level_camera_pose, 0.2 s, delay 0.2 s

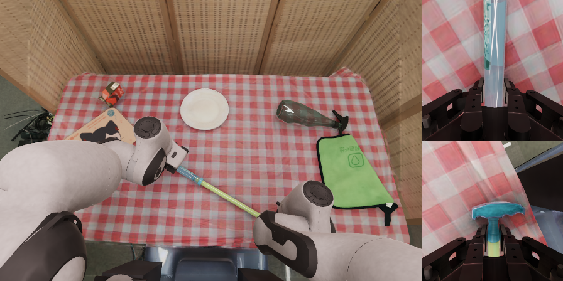R 245 857 17, -3 98 -19, -49 -18 -85, 17. L -155 863 246, 0 100 0, -51 0 -86, 25. Camera 885, 1 93 36, 100 -1 0
R561714254497598481451482415017 L461716312500600500449500414025

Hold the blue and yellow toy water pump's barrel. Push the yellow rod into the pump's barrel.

R545712263496598480450481415000 L461716311500600500449500414000
